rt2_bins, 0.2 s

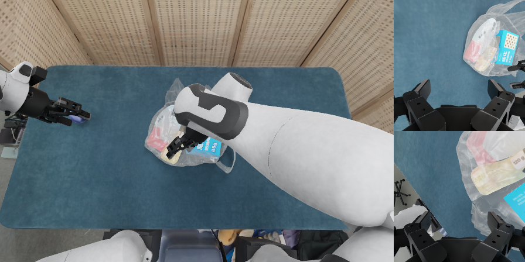R 333 97 140, -39 48 -79, 49 -61 -62, 85. L 378 403 247, 5 -50 -86, 9 -86 50, 85. Camera 137 26 861, 36 2 -93, 9 -100 1

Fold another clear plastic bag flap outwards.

0 126 124 134 128 128 128 0 128 128 128 128 128 128 0
